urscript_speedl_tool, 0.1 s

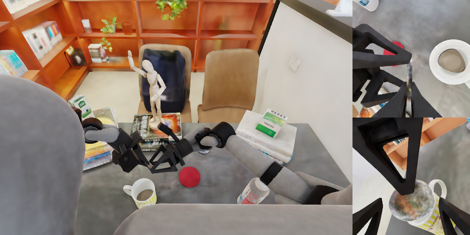R -71 513 277, -86 22 -46, -23 64 73, 67. L -94 495 279, 58 80 -17, -74 42 -53, 5. Base. Camera 675, 0 72 69, 100 -1 0

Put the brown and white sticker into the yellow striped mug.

speedl(in_tool([-0.013, 0.006, -0.085, -0.04, 0.03, 0.04]), a=5) # right
rq_move(56) # right
speedl(in_tool([0.018, -0.010, -0.053, 0.01, -0.01, -0.11]), a=5) # left
rq_move(253) # left
set_base([0.000, 0.000, 0.00])
